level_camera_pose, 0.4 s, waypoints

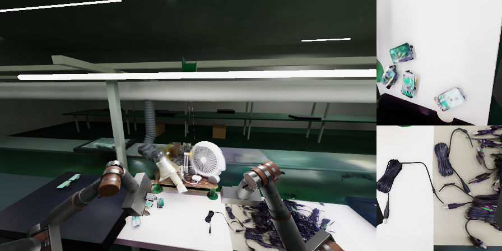R 221 509 500, 6 85 53, 99 0 -12, 72. L -184 513 495, 27 90 34, -7 37 -92, 72. Base. Camera 692, 0 25 97, 100 0 0
R555627375506585553599500488072 L454628374527590534493537408072 B500500500

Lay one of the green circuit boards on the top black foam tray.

B520499503
